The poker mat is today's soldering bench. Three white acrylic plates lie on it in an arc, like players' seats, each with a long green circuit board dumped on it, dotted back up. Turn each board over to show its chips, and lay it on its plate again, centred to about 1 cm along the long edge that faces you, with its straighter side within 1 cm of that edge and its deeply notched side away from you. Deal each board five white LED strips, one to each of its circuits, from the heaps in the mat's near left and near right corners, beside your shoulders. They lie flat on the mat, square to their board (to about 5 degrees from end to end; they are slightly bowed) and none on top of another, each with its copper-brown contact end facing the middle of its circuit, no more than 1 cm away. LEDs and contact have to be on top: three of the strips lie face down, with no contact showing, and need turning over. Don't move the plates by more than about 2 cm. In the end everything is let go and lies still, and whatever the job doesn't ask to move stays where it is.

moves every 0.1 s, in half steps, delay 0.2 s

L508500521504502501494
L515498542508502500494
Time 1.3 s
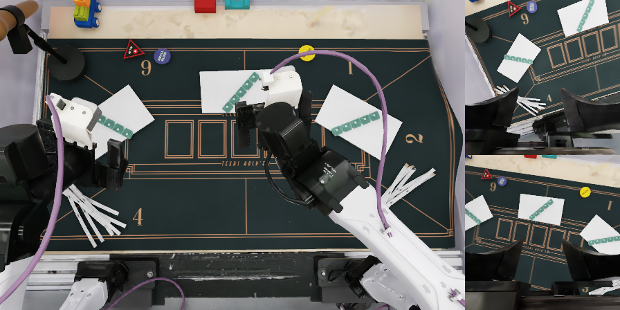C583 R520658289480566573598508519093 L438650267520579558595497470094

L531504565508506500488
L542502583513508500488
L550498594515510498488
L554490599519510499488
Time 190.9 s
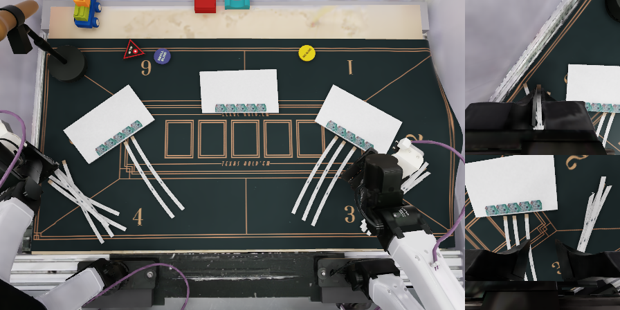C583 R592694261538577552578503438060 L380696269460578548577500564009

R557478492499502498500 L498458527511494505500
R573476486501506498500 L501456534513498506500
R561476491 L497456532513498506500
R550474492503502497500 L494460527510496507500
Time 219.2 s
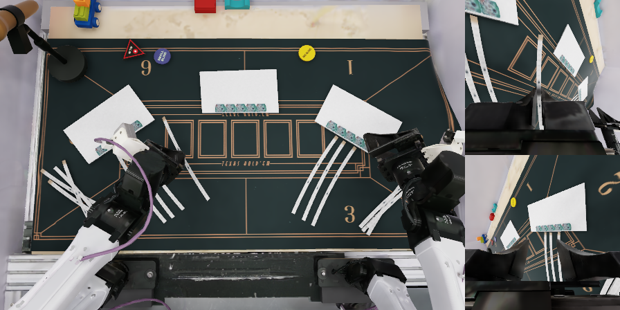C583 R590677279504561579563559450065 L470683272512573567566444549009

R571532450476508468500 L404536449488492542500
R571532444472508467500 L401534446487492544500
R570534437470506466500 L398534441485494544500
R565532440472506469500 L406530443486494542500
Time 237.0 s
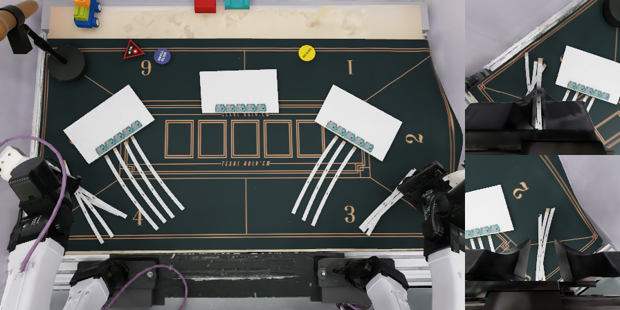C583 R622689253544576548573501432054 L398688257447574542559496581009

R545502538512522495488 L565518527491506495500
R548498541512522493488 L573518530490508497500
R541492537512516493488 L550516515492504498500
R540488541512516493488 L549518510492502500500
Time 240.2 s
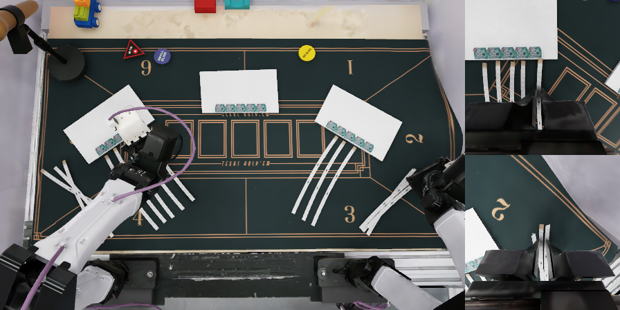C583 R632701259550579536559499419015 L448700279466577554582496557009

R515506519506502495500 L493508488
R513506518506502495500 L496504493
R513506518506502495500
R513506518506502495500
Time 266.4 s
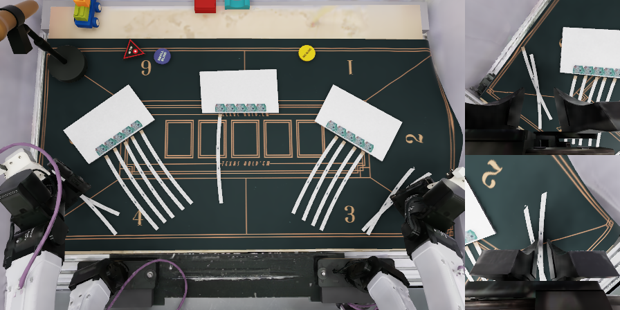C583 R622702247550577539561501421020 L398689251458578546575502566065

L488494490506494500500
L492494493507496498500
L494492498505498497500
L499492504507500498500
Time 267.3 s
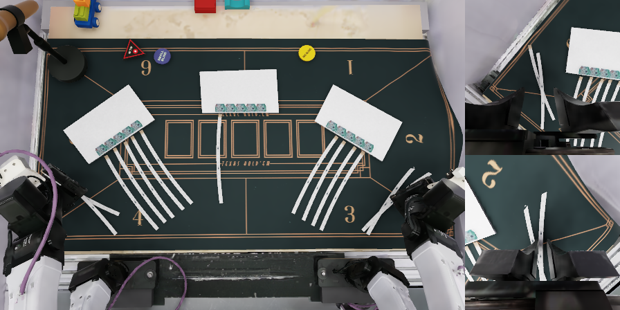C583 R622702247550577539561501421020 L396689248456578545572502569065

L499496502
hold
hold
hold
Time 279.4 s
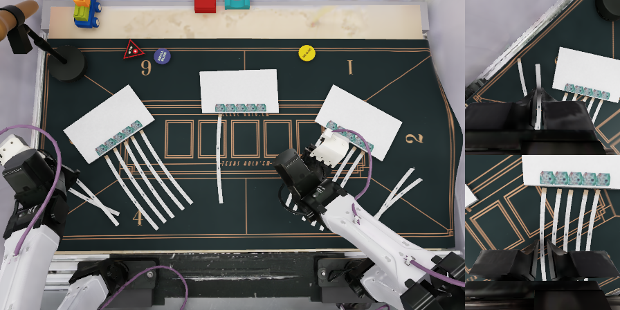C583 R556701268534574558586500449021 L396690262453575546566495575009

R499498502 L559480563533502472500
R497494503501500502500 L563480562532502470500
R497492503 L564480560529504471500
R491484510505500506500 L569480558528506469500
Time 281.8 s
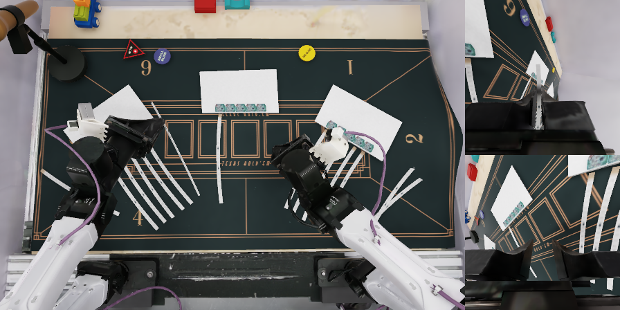C583 R536689275496571570571551452045 L461668289531545584537413533009

R435436500509492555500 L580454490501522463500
R435432500509490555500 L581452486501522463500
R440436497510490551500 L575454486500520465500
R441428495510490553500 L578450481500522465500
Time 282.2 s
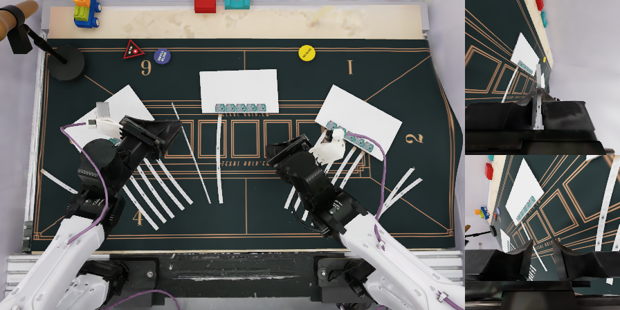C583 R530685275484568572561564454045 L473664287545539580526408530009

R440422493509488555500 L578450477496524463500
R444424492510488553500 L569454478497522468500
R441416487510484557500 L572452473495526467500
R440410483510482559500 L574450469495526467500
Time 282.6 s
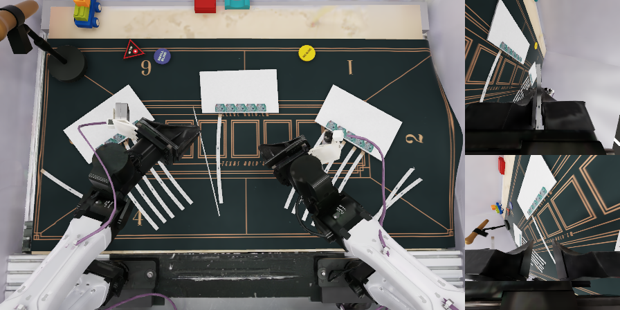C583 R525680274471562573551574456045 L484659282559532574515406529009

R450420485508484550500 L557458477497520474500
R449408483510482553500 L544466486499516481500
R449402477510480557500 L531474494500510487500
R449394466509476561500 L521482500500508492500
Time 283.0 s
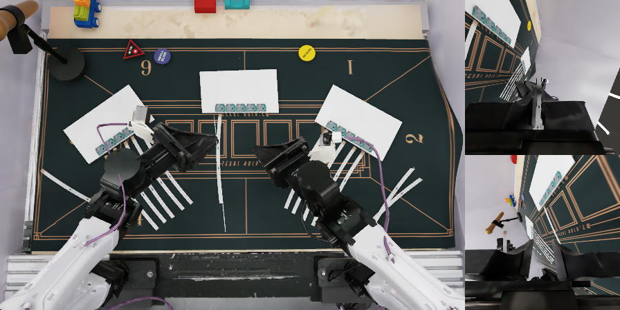C583 R520675272458555572539582459045 L493655277570527566507405531009

R449386460510474565500 L518484503500506492500
R459400469510478553500 L510484507502504494500
R464404467511478549500 L508484509502502494500
R468410466510476545500 L508484509
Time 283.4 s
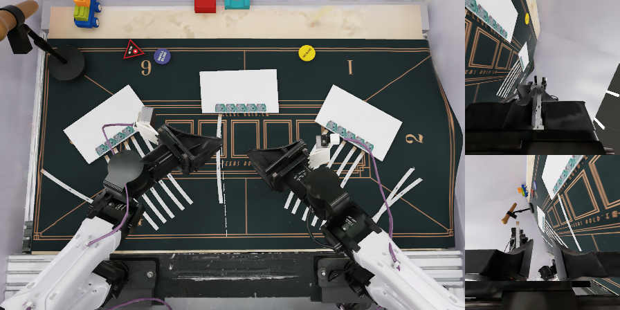C583 R514666269443543570522590462045 L496654276573525564505405532009

R471412462509476542500 L508484509
R476418468508478538500 L508484509
R480424469509480534500 L507484506
R484432470509482532500 L503488503
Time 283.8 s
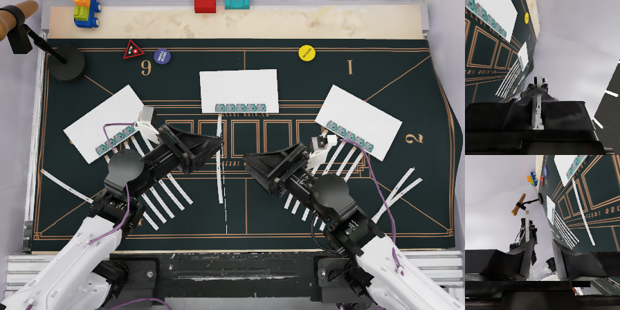C583 R512660266434535567513592464045 L496654276573525564504405532009

R486436471509482528500 L502494501
R488436471509484528500
R488434471509484526500
R489436472509484526500
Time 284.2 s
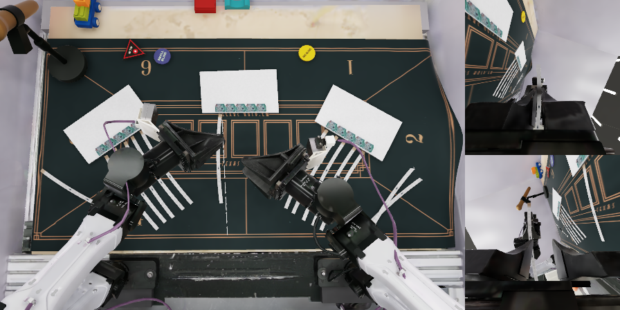C583 R510656264428528564506593465045 L497652277574523563503405531009

R491444474508484521500
R493452475509486519500
R495456476510488517500
R496458478508490517500
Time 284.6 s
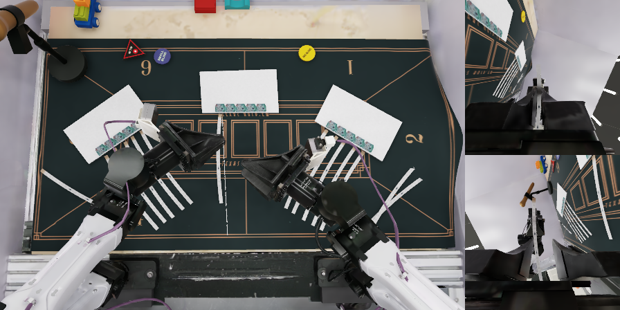C583 R510653263426524562502594466045 L497652277574523563503405531009

R495456482508490515500
R492456483508490515500
R492456483508488515500
R492456483508488515500
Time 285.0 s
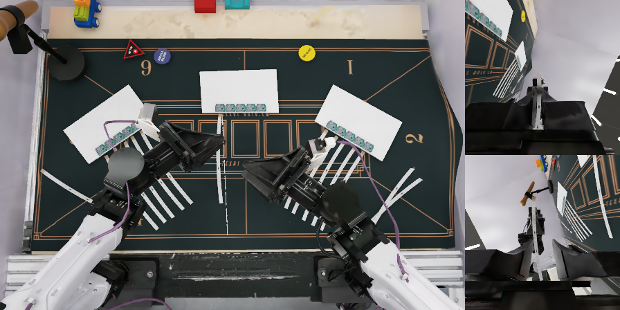C583 R510653262425524562501594466045 L497652277574523563503405531009

R494462486509490513500
R496472491505494510500
R499488496503498505500
hold
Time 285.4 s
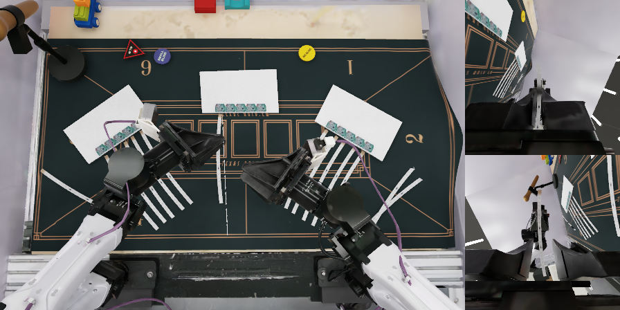C583 R509648260422518560497595468045 L497652277574523563503405531009

R502504501
R502506501
R501506502
R501504502
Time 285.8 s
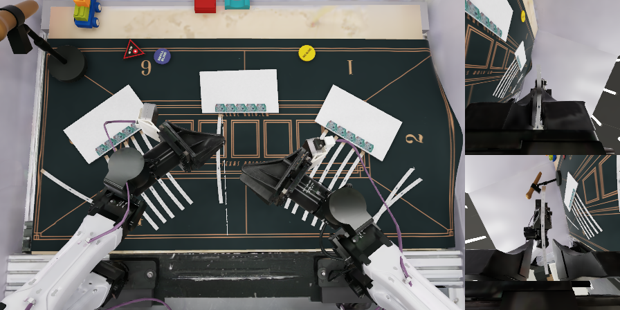C583 R509647260421515559496595469045 L497652277574523563503405531009

R500504500
hold
R500504500
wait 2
R494498507504500501500
R488492513508500502500
R475494522510500503500
R466498530510500501500
R465494534512500501500
R464480531513500504500
R465466525517498505500
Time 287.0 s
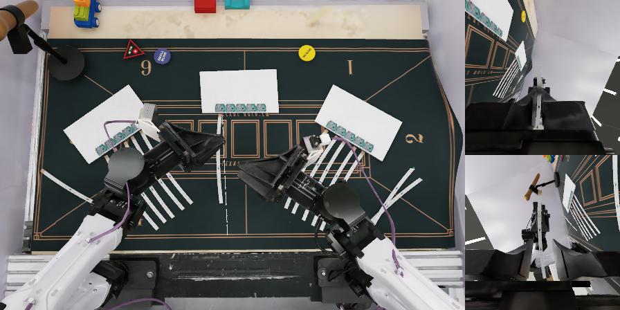C583 R507651262421517559497595468045 L497652277574523563503405531009

R467464521517498505500
R470470518515498504500
R470476518514498502500
R470480516510498501500
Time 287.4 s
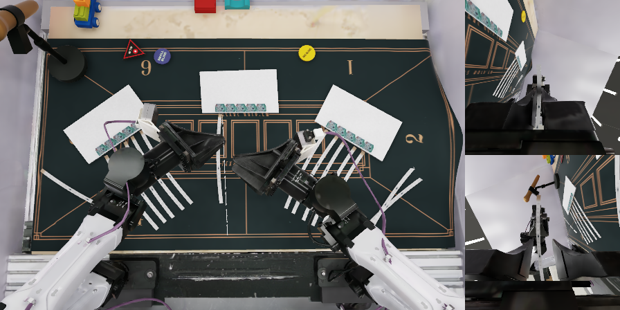C583 R504651265421516559496595469045 L497652277574523563503405531009

R471482514508498500500
R476480512508498500500
R479480508510498501500
R483480510510498501500
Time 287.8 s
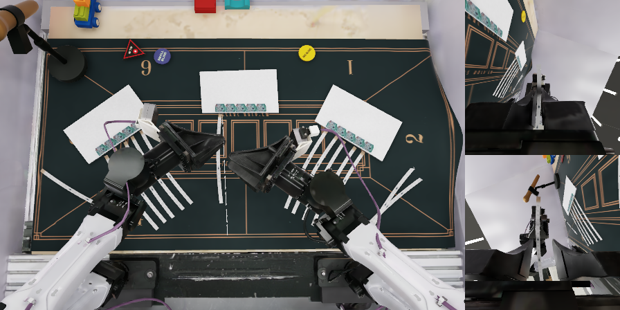C583 R503652266421516559497595469045 L497652277574523563503405531009

R483480508510498501500
R483480508510498503500
R483478508510498503500
R486480506508500502494
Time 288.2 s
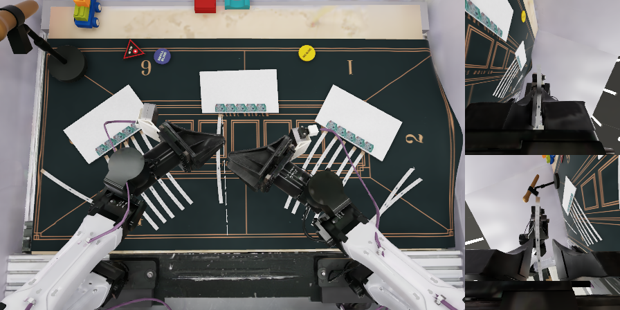C583 R502652266421517559497595469045 L497652277574523563503405531009

R491486504506500502494
R495492503504500501488
R499500502502500501488
R499502502500500500488
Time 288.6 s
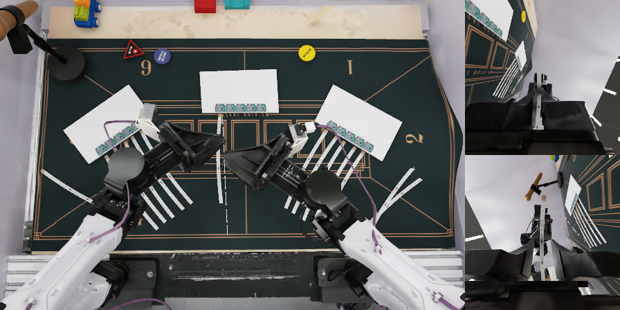C583 R500649267420513559496596473039 L497652277574523563503405531009

R502502501498502499488
R502502501498500499488
R502502501498500499488
R501502498498500499490
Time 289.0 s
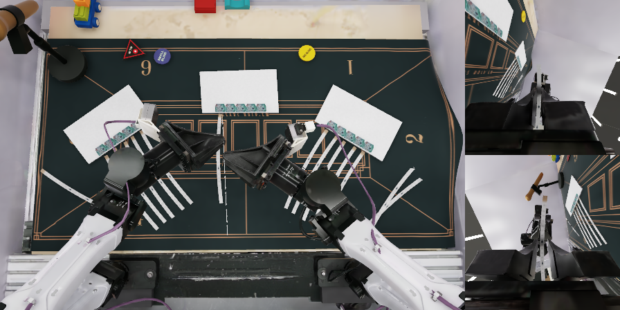C583 R500649267420513559496596474021 L497652277574523563503405531009

R501502498498500499492
R501500498498500499494
R501500498500500500495
R501500498500500500495
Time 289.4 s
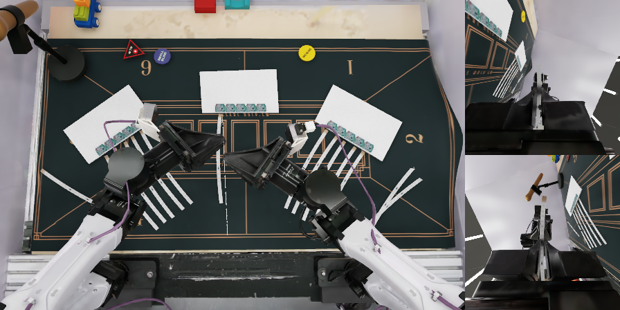C583 R500650267420513559496596473008 L497652277574523563503405531009

R501500498500500500495
R501500498500500500504
hold
hold
hold
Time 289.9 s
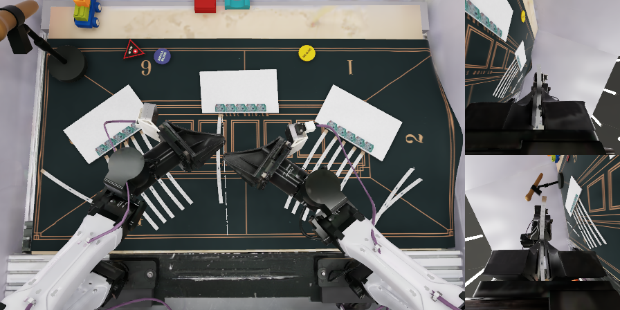C583 R500650267420513559496596473008 L497652277574523563503405531009

L500502500500500500522
L500502500500500500522
L500502500500500500518
hold
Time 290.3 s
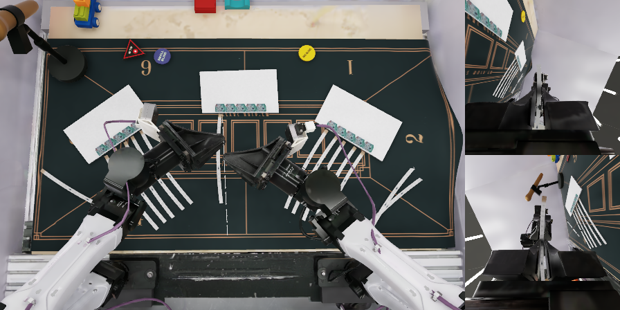C583 R500650267420513559496596473008 L497652277574523563503405531020

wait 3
L494504492498502501500
L489506482495504503500
L473504471495504503500
L461500455497504503500
R502518507501504490500 L438508463499496510500
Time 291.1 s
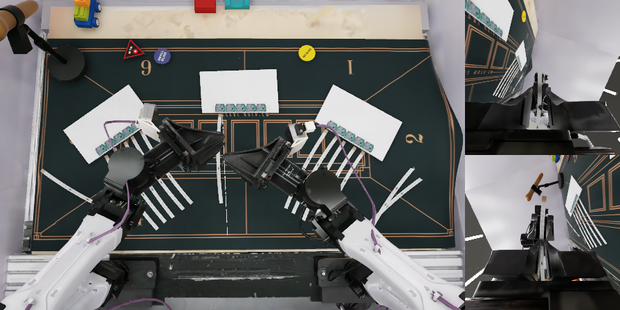C583 R500649267420513559496596474008 L497652276574524563503405532030

R504534514502506480500 L423524478499486516500
R504550522503510470500 L418544503497478526500
R504560528505510462500 L417564520495474532500
R500554529506510464500 L428568525493476531500
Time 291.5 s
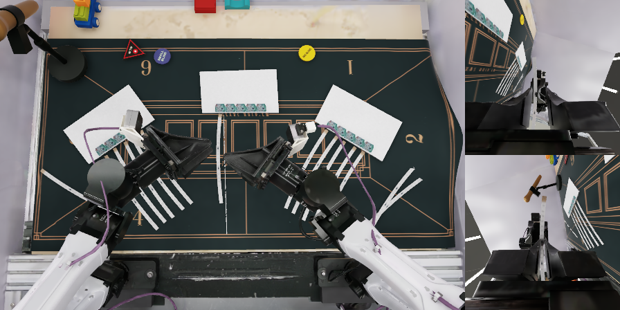C583 R500652268422516560500596474008 L489648272571523566505404528030

R499558531505508460500 L423572528492472533536
R499568531505508456500 L417570528492472535536
R502566528504508459500 L420564524492472533525
R505568526504506457500 L415564521492472535500
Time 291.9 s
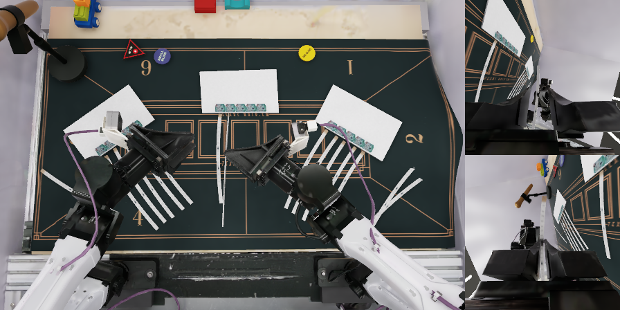C583 R501657271428526564514596477008 L479654277560531574514405529052

R507570525503506455500 L411562518492472535500
R507562525504504459500 L416554515492476533500
R510560524502504457500 L409554511492474535500
R513564520503502455500 L408554507489474536500
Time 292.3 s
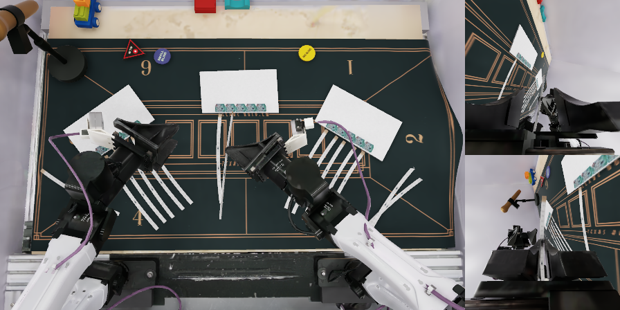C583 R502665273435537567530593478008 L468661281545540580524409533065

R511560518502502457500 L413550504490476533500
R514562517502500457500 L409548498488476534500
R518564516501500454500 L404548495487476536500
R518558516502500459500 L410546493486478533500
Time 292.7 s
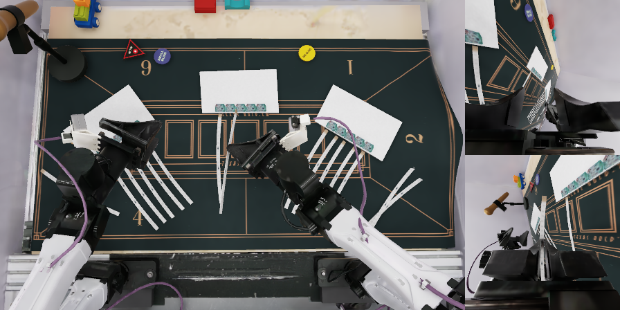C583 R503671276443546568546587480008 L457667283529548583533414538065

R521556514500500456500 L408544488485478535500
R524556511501498454500 L405544483483480537500
R522552511500498456500 L410540480482480532500
R524554509501498454500 L405538474480480534500
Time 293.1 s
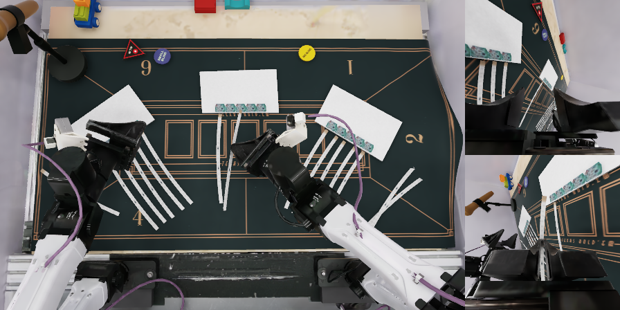C583 R505676277451553569559579482008 L447672283515554583541421545065

R529556508499496454500 L407536471479480536500
R527552508498496456500 L412530472480482532500
R531552507498496456500 L410528467480482534500
R532550505499496454500 L407526462477482535500
